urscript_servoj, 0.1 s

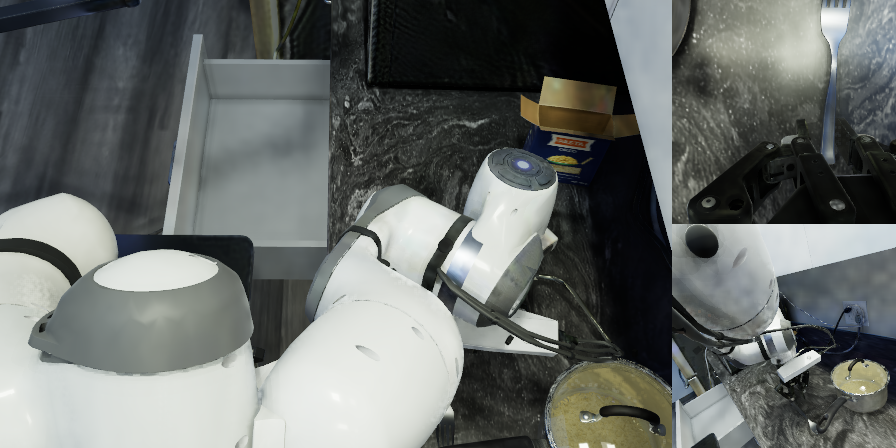R joints -54 52 66 -127 -70 122 -27, 495 93 44, -3 -12 -99, -99 11 2, 28. Camera 320 -312 981, 0 54 -84, 100 -1 0
servoj([-0.9446, 0.9037, 1.1437, -2.2212, -1.2266, 2.1351, -0.4686])
rq_move(174)

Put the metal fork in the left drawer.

servoj([-0.9754, 0.8830, 1.1276, -2.2607, -1.2493, 2.1279, -0.4937])
